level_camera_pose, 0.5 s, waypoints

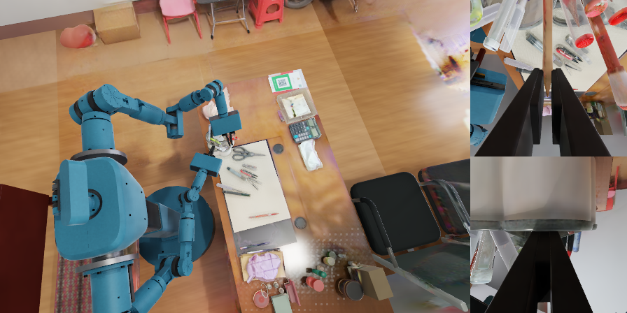R -113 1266 457, 25 37 89, -96 0 27, 0. L -22 1198 464, 18 80 -58, 96 -2 28, 5. Camera 1362, 0 95 31, 100 0 0
R472817364525537589404500527000 L495800366518580442596498528005

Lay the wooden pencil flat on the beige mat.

L496791361519579442596498528000
